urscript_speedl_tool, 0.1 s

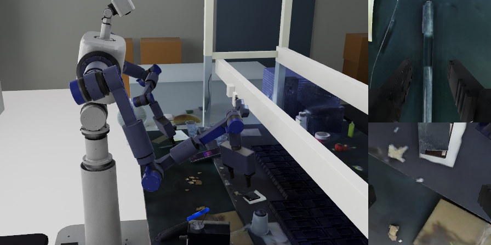R 221 770 1450, 16 98 12, 61 -1 -79, 82. L -66 860 2062, 37 91 18, 44 0 -90, 28. Camera 869, 0 34 94, 100 0 0

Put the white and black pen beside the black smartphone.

speedl(in_tool([0.000, 0.000, 0.000, 0.00, 0.00, 0.00]), a=5) # right
rq_move(1) # right
speedl(in_tool([-0.001, -0.006, 0.010, 0.00, 0.00, 0.00]), a=5) # left
rq_move(171) # left
